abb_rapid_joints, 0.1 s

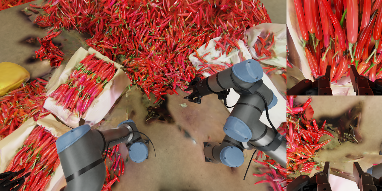R joints -36 -72 -103 -76 100 151, 322 27 387, 4 36 -93, -99 10 0, 40. L joints 31 -110 -67 -114 76 -34, -105 844 317, 37 -16 -91, 40 92 0, 32. Camera 98 248 1024, 31 2 -95, 4 -100 -1
T_ROB_R: MoveAbsJ [-35.7,-71.6,-103.5,-76.2,100.2,151.3], vmax, fine, tool0;
T_ROB_R: g_MoveTo 39.6;
T_ROB_L: MoveAbsJ [30.7,-109.6,-66.7,-113.7,76.4,-34.4], vmax, fine, tool0;
T_ROB_L: g_MoveTo 32.2;

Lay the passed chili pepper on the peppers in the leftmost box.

T_ROB_L: MoveAbsJ [30.1,-108.9,-63.3,-117.3,76.2,-34.9], vmax, fine, tool0;
T_ROB_L: g_MoveTo 31.5;
